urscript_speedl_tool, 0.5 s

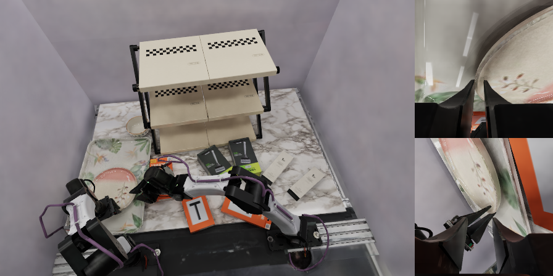R -302 890 328, -77 59 25, 49 79 -35, 33. L -388 934 273, -4 99 10, -43 -11 90, 12. Camera 962, -2 83 55, 100 2 0

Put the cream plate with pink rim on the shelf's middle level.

speedl(in_tool([0.000, 0.000, 0.000, 0.00, 0.00, 0.00]), a=5) # right
rq_move(155) # right
speedl(in_tool([0.000, 0.012, -0.041, 0.01, 0.01, 0.00]), a=5) # left
rq_move(255) # left
